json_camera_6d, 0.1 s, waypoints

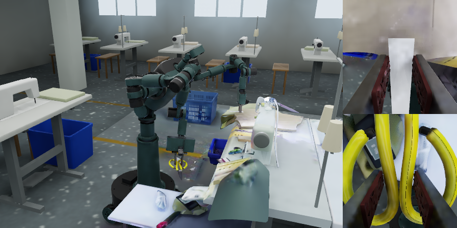R 39 271 1680, -10 98 15, -99 -9 -11, 27. L 494 -27 2169, 0 94 34, -10 34 -93, 19. Base. Head 5 60. Camera 806, 0 -94 -34
{"right": {"position": [0.039, 0.271, 1.680], "rotation": [0.095, 0.163, -0.982, -0.990, -0.085, -0.110], "gripper": 0.027}, "left": {"position": [0.494, -0.027, 2.169], "rotation": [0.995, 0.035, -0.090, -0.097, 0.342, -0.935], "gripper": 0.019}, "base": [0.000, 0.000, 0.000], "head": [0.087, 1.048]}

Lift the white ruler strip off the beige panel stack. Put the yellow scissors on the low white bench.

{"right": {"position": [-0.001, 0.339, 1.673], "rotation": [-0.055, 0.111, -0.992, -0.990, -0.132, 0.040], "gripper": 0.015}, "left": {"position": [0.494, -0.026, 2.170], "rotation": [0.995, 0.035, -0.091, -0.098, 0.341, -0.935], "gripper": 0.006}, "base": [0.000, 0.000, 0.000], "head": [0.085, 1.044]}
